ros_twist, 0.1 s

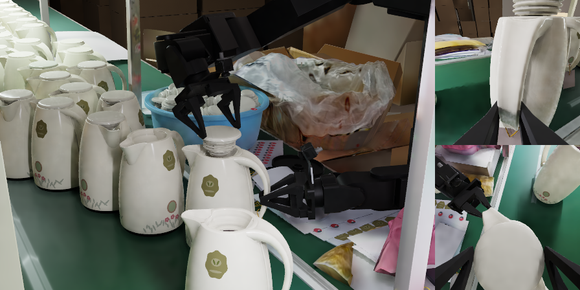R 497 2 252, -14 63 -76, 98 22 1, 84. L 433 76 119, 90 -43 -9, -43 -90 0, 21. Camera 1036 1059 664, -42 -83 -35, -89 45 0

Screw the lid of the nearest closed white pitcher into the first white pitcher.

right_twist: {linear: {x: 0.003, y: 0.001, z: -0.020}, angular: {x: 0.00, y: 0.00, z: 0.00}}
right_gripper: {position: 0.044}
left_twist: {linear: {x: 0.000, y: 0.000, z: 0.000}, angular: {x: 0.00, y: 0.00, z: 0.00}}
left_gripper: {position: 0.000}
